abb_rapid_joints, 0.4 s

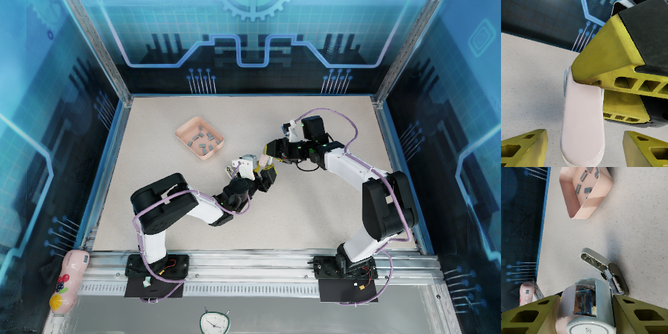R joints 19 93 59 -11 -45 34, 342 -56 156, 23 83 -50, 21 -55 -81, 34. L joints -57 108 37 65 -24 -30, 309 -47 133, 84 -54 -10, -44 -77 46, 52. Camera -169 -1 944, 50 1 -86, 1 -100 0
T_ROB_R: MoveAbsJ [19.4,93.3,59.1,-11.1,-44.6,34.0], vmax, fine, tool0;
T_ROB_R: g_MoveTo 34.4;
T_ROB_L: MoveAbsJ [-57.2,107.5,36.8,64.7,-24.2,-30.5], vmax, fine, tool0;
T_ROB_L: g_MoveTo 51.6;

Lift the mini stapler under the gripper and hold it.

T_ROB_R: g_MoveTo 29.0;
T_ROB_L: MoveAbsJ [-57.0,107.6,36.9,64.7,-24.0,-30.3], vmax, fine, tool0;
T_ROB_L: g_MoveTo 48.1;
